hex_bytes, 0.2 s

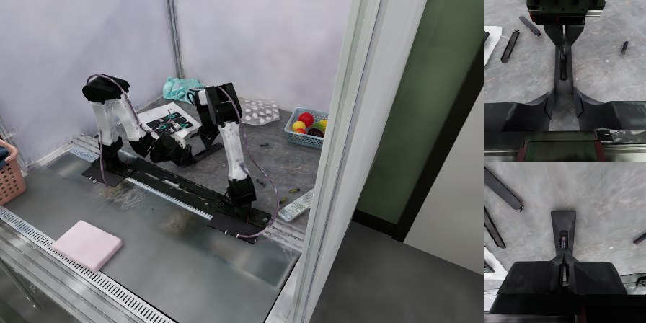R -152 866 1166, 16 97 17, 69 1 -72, 0. L -225 883 1095, 67 38 64, 69 0 -72, 44. Camera 902, 0 64 77, 100 0 0

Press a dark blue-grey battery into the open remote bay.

7EA80F8417DC7EB7F8FFF800800800800800800FFF
